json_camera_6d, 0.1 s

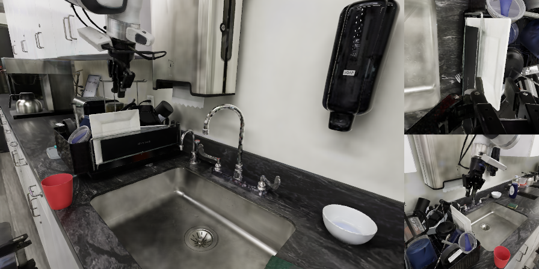R -276 -142 693, -27 83 49, -67 -53 52, 32. Camera 399, 4 -96 -28
{"arm": {"position": [-0.276, -0.142, 0.693], "rotation": [-0.695, 0.190, -0.694, -0.667, -0.530, 0.523], "gripper": 0.032}}

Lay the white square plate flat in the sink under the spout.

{"arm": {"position": [-0.288, -0.135, 0.721], "rotation": [-0.719, 0.166, -0.675, -0.638, -0.544, 0.545], "gripper": 0.032}}
